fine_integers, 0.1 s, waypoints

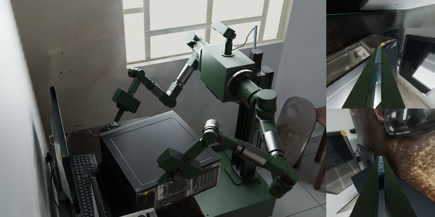R 593 -77 106, 63 44 -64, -68 -8 -73, 0. L 555 523 214, 57 -22 -79, 79 -12 60, 0. Camera 871 1411 1201, -28 -78 -56, -94 34 0
59325,-7717,10604,-18225,13739,-3284,0,55514,52314,21363,19635,16084,4243,0

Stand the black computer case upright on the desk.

60502,-5409,10704,-18557,13682,-2520,0,56223,52783,19449,19317,16343,4199,0
